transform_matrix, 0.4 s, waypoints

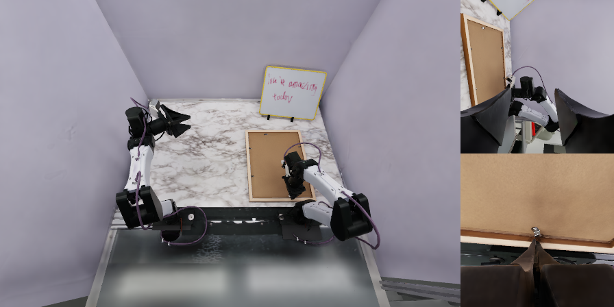R 98 -273 34, -2 -1 -100, 17 -99 0, 0. L 328 214 326, 61 -78 -12, 2 -13 99, 60. Camera -187 38 959, 49 -1 -87, 0 -100 1
right matrix: 0.986 0.167 -0.024 0.098 0.166 -0.986 -0.005 -0.273 -0.024 0.001 -1.000 0.034; gripper: 0.000
left matrix: 0.792 0.019 0.610 0.328 0.607 -0.133 -0.784 0.214 0.067 0.991 -0.117 0.326; gripper: 0.060

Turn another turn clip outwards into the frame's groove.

right matrix: 0.986 0.167 0.000 0.104 0.167 -0.986 0.002 -0.272 0.001 -0.002 -1.000 0.039
left matrix: 0.787 0.017 0.616 0.328 0.613 -0.133 -0.779 0.214 0.069 0.991 -0.115 0.326
